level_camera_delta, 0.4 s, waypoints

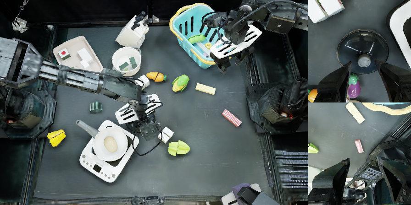R 232 590 343, 9 99 -14, 85 -1 52, 51. L -58 766 243, 0 100 0, -89 0 -45, 44. Camera 806, -1 93 36, 100 1 0

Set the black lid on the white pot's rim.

R500500500500500500499 L500508500500500500499
